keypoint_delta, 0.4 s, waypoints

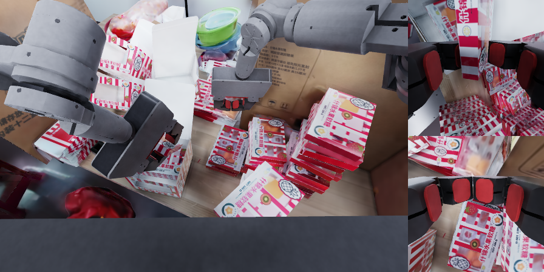R 112 619 585, 2 92 40, 100 1 -7, 1. L -128 545 339, 8 89 45, 59 -40 70, 3. Base. Head 0 54. Camera 801, -1 82 58, 100 1 0

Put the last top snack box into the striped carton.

R500500500505500500496500501 L514584501493501502499497507 B500500500 E500500
